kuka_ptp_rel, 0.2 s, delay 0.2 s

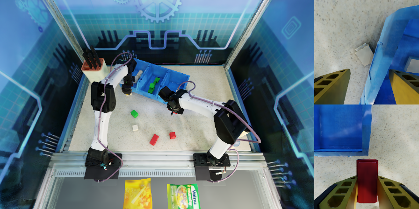R joints 43 100 70 -50 22 65, 295 -117 90, 36 -17 -92, -41 -91 1, 31. L joints -15 138 123 -71 -7 -96, 471 200 61, 9 11 -99, 98 -16 7, 62. Camera -113 2 847, 50 0 -87, 0 -100 0

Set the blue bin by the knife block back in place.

R: GRIP(0.0)
L: PTP_REL {A1 0.72, A2 1.10, A3 -2.03, A4 2.66, A5 1.44, A6 0.86}
L: GRIP(62.0)
